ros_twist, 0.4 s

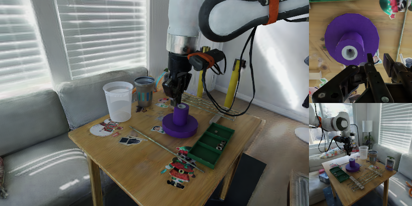R 569 26 137, 2 -1 -100, 20 98 -1, 23. Camera 380 534 424, 41 -77 -48, -88 -48 2

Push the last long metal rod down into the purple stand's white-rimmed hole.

twist: {linear: {x: 0.010, y: 0.076, z: -0.085}, angular: {x: 0.01, y: 0.01, z: 0.00}}
gripper: {position: 0.024}
